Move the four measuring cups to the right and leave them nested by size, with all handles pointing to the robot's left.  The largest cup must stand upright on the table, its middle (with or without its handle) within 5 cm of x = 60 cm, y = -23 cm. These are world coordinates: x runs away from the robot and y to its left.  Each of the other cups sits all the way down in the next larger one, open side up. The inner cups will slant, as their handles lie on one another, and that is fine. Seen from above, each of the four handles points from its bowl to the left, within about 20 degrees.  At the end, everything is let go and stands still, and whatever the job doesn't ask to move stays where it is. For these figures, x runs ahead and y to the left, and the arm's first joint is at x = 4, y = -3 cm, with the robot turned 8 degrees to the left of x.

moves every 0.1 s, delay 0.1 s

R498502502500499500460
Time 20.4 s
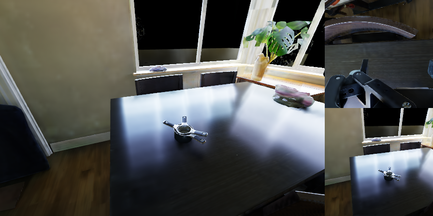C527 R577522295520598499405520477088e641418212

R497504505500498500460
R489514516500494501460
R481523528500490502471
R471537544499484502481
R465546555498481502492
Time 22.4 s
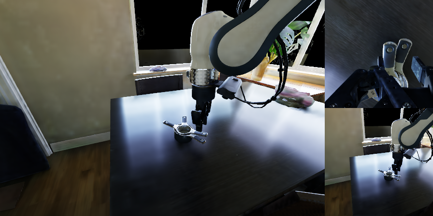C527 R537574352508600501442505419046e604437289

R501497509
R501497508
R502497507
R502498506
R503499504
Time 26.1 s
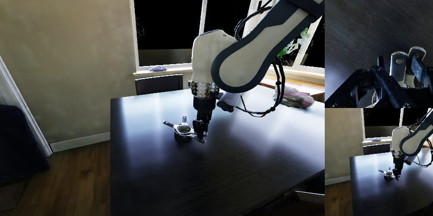C527 R540583353509600502441507420046e602442293

hold
hold
R499501500499499500460
R499501500499499500460
R499501500499500500460
R499501500499500500467
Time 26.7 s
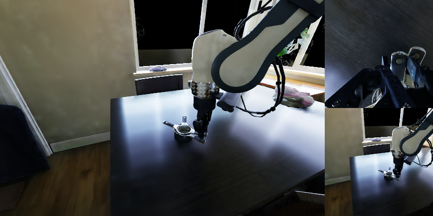C527 R540583353509600502441507419029e602442293

R499501500499500500476
R499501500499500500476
R499501500499500500476
hold
R500498499
R501496497498499499490
R500487496
R500477496497500498490
R499468497497500498490
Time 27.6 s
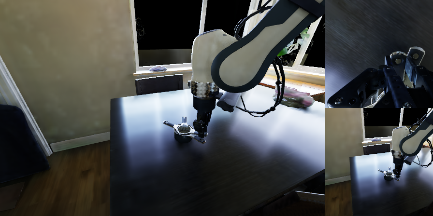C527 R540583352510600502441507419025e602441292

R498462499
R497467498498503500490
R497475496498506501490
R491484489498520501490
R484491483498534501490
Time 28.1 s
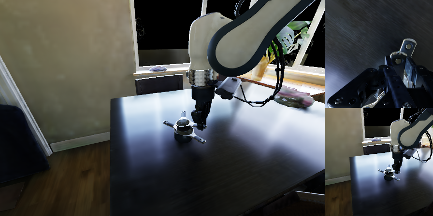C527 R538574352510599501439507421025e603438289

R472493478498553500490
R462494475497565500490
R454494482497574500490
R450496490496577500490
R450498503496579500490
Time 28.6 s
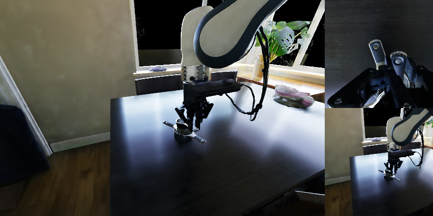C527 R527571345505600493403504478025e599438287

R451501512495580501490
R455502524495581501490
R459502532495581502490
R466502541497581503490
R470502547498581503490
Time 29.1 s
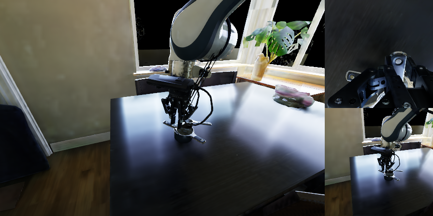C527 R512570349493599489429503570024e592444287

R480503551500581504490
R487503553501580504490
R496503548501572503490
R501502542501564503490
R501501530501546503490
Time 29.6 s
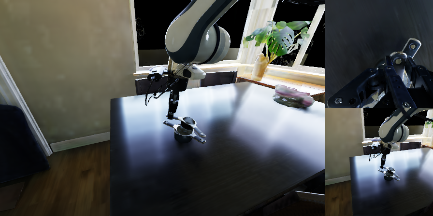C527 R508570366485599501517501599024e586448286

R499501521502531503490
R497501512501518502490
R496501508501511502490
R495501506501507502490
R495501506501505502490
